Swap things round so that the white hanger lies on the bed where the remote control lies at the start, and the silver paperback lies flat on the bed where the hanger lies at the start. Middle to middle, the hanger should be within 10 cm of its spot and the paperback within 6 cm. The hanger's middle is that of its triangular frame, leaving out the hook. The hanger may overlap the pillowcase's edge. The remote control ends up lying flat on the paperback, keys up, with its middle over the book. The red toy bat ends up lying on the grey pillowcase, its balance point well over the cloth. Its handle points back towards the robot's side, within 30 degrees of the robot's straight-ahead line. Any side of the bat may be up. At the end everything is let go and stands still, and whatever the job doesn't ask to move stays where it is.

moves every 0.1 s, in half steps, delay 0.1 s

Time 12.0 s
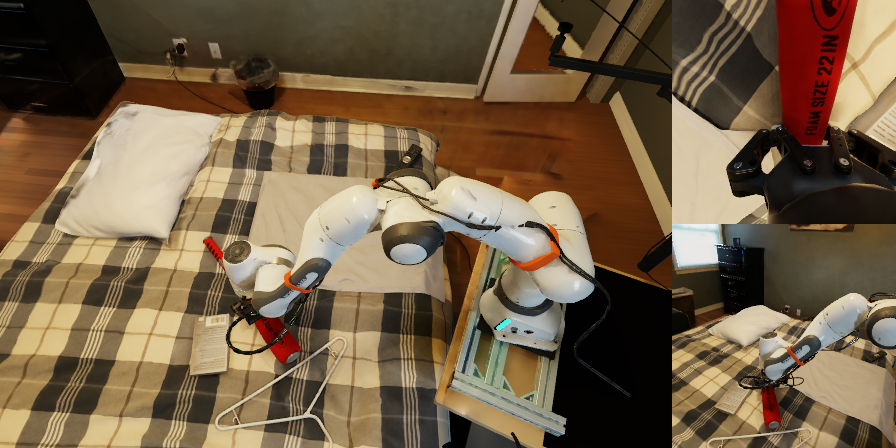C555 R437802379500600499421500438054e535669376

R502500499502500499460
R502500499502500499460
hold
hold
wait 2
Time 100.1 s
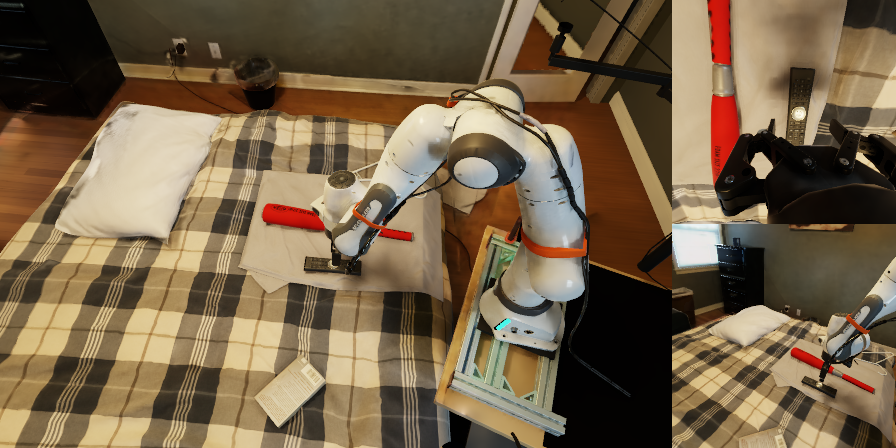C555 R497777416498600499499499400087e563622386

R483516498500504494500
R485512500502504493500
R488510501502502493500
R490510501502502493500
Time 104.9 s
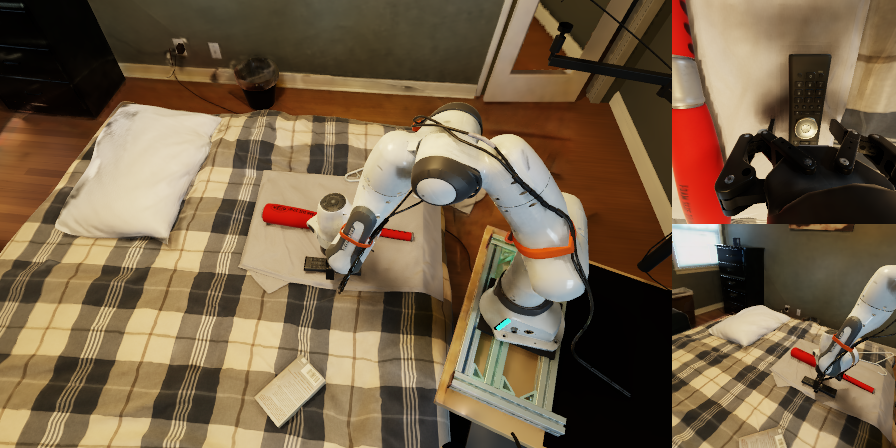C555 R494798416500600500493500400087e550638390

R501494498
R504494499
R504494499
R504494499
R504494499
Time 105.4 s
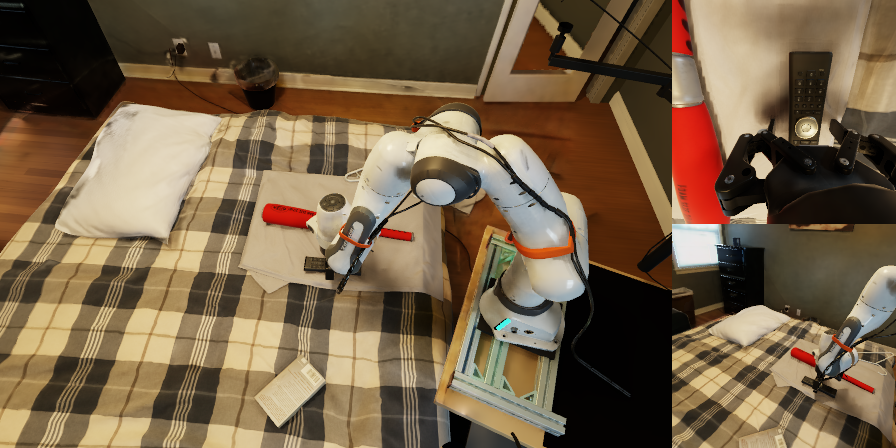C555 R494798416500600500494500400087e550638390

R504494499
R504494499
R504494499
R504494499
R504494499
R504496499
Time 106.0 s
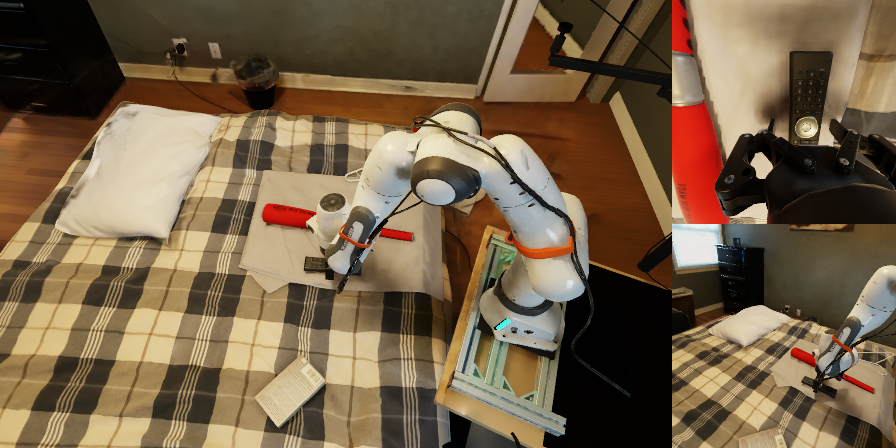C555 R494797416500600500494500400087e550638390

R506496498
R504498499
hold
hold
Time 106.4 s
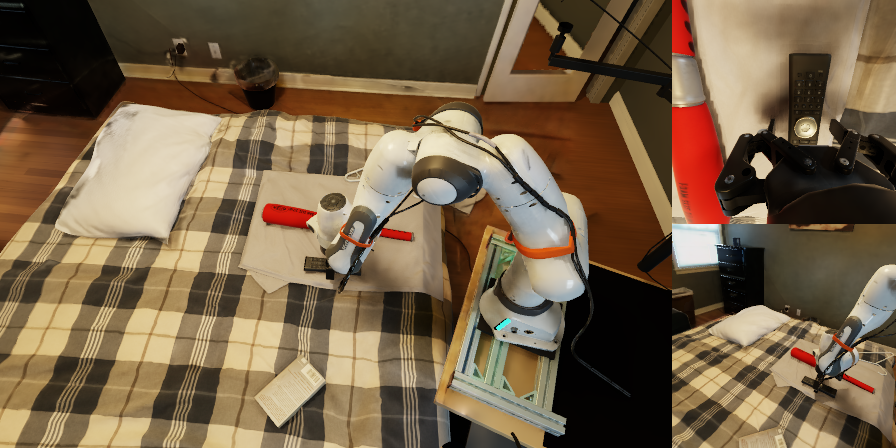C555 R494797416500600500494500400087e550637389

hold
hold
R500500500500500500460
R500500500500500500460
R500500500500500500460
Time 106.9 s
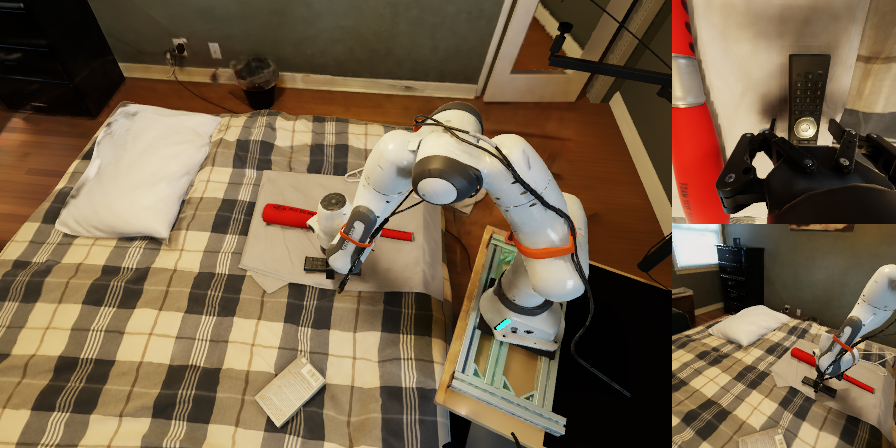C555 R494797416500600500494500400073e550637389

R500500500500500500460
R500500500500500500460
R500500500500500500460
R500502500500500500460
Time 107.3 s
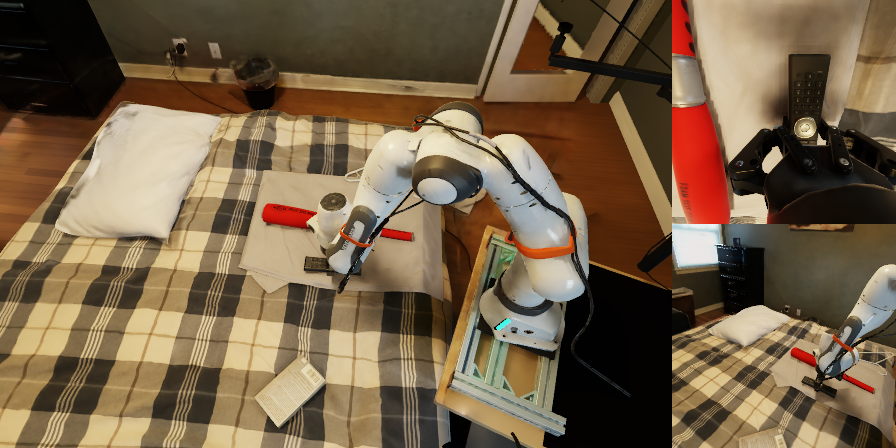C555 R494797416500600500494500400050e550637389

R500502500500500500460
R500502500500500500460
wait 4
R500480500
R500460500
R495424483500496500490
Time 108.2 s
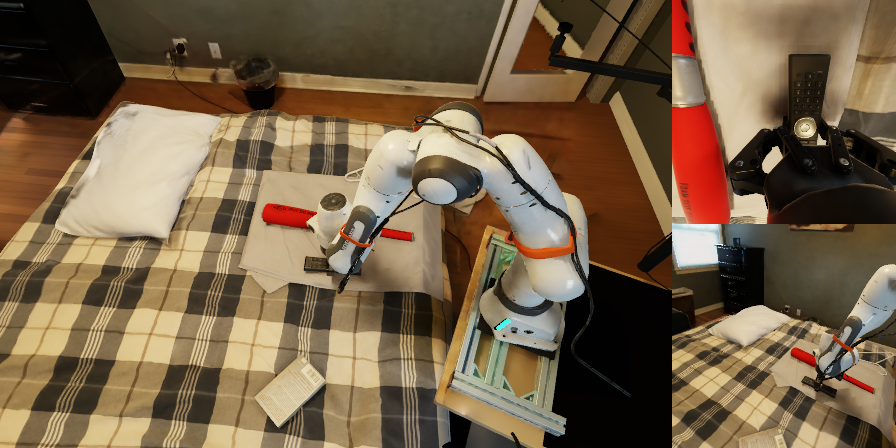C555 R494797416500600500494500400050e551636389

R493390465499490498490
R488400437499484498490
R486422417501480498490
R488452406501476498490
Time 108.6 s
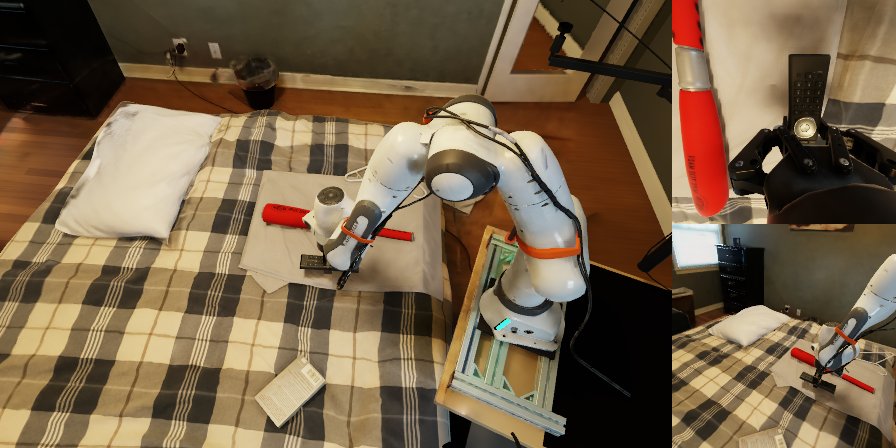C555 R491786411498600499498499400050e555630386

R497478433503482495490
R493490436503482495490
R489494435503482495490
R480494425503480497490
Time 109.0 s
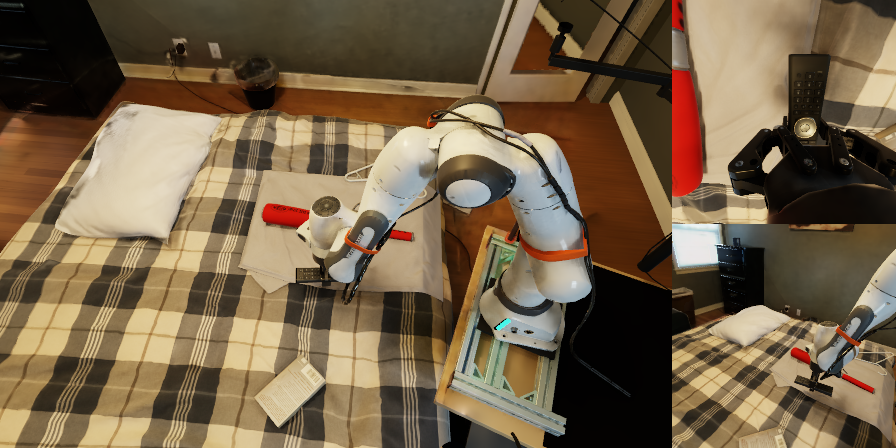C555 R489782397499600499511499401050e556627379

R484492440503486497490
R480492433501486498490
R477492428501484498490
R472492418501482498490
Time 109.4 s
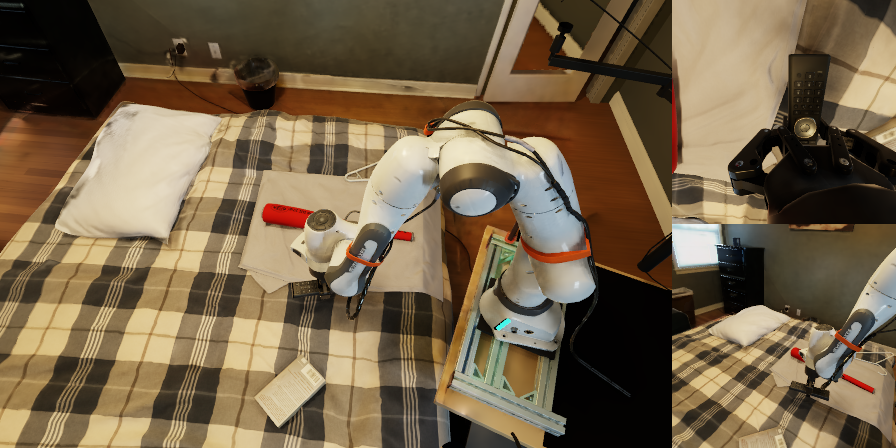C555 R488782388499600499519499402050e556627375

R476492438503488497490
R472494433503486497490
R469494430504484499490
R465496420504482499490
